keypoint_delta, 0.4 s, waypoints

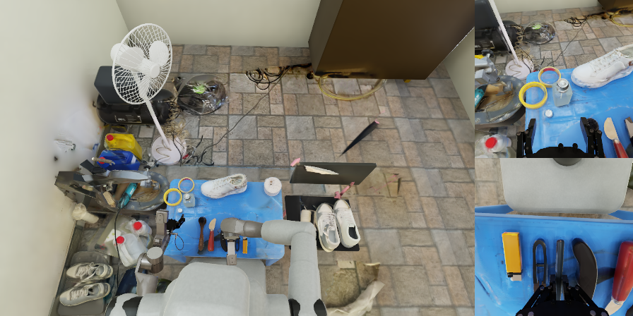R -15 1386 222, 1 100 0, -100 1 0, 10. L -285 1216 299, 12 58 81, 99 -1 -14, 70. Camera 1410, 1 89 45, 100 -1 0

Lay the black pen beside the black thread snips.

R501511499489500501509500501
